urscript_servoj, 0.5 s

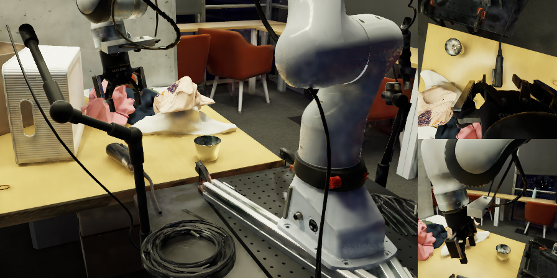R joints 16 30 16 -100 -8 115 16, 517 294 168, -21 -11 -97, -32 95 -4, 75. Camera -582 444 515, 87 -31 -38, -34 -94 0
servoj([0.2732, 0.5164, 0.2765, -1.7526, -0.1431, 2.0045, 0.2839])
rq_move(40)

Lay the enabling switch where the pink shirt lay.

servoj([0.2396, 0.4076, 0.2905, -1.7661, -0.0705, 1.8976, 0.2118])
rq_move(39)
